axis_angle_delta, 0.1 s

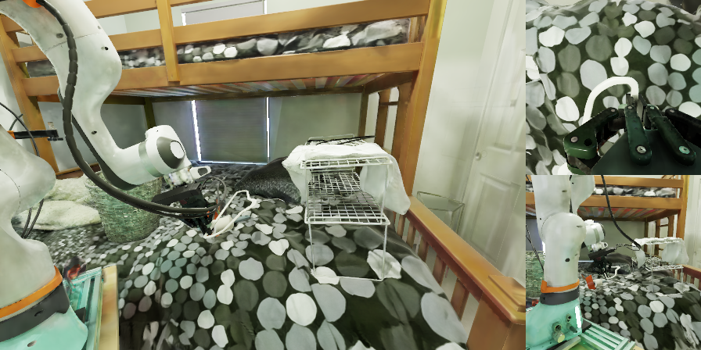R 374 116 157, 23 -24 -94, -73 60 -33, 10. Camera 205 -492 523, 52 81 -29, 83 -55 -4

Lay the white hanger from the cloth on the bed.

position: 4.3 -0.2 -5.3; rotation: 0.86 0.18 -0.47 3.3; gripper: 0.0
